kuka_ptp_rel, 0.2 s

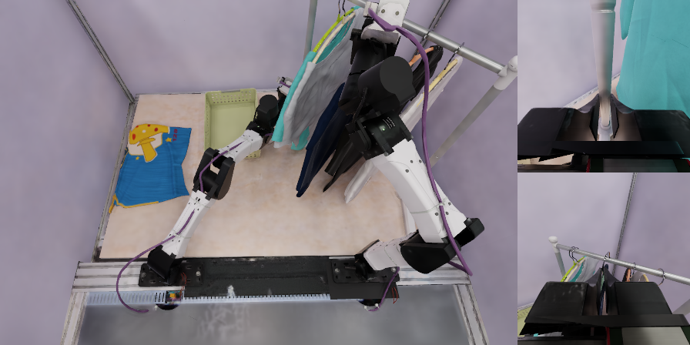R joints 33 81 102 9 53 -30, 369 -242 568, 88 -38 29, -42 -90 8, 6. L joints -34 161 136 34 10 -1, 614 -149 146, 71 -69 15, -70 -72 0, 21. Camera -145 0 937, 47 2 -88, -2 -100 -3

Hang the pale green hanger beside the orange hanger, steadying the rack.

R: PTP_REL {A1 -1.29, A2 -0.23, A3 -2.10, A4 3.41, A5 -1.63, A6 -1.56}
R: GRIP(0.0)
L: PTP_REL {A1 -0.08, A2 0.34, A3 0.64, A4 -0.30, A5 0.14, A6 -0.06}
L: GRIP(0.0)
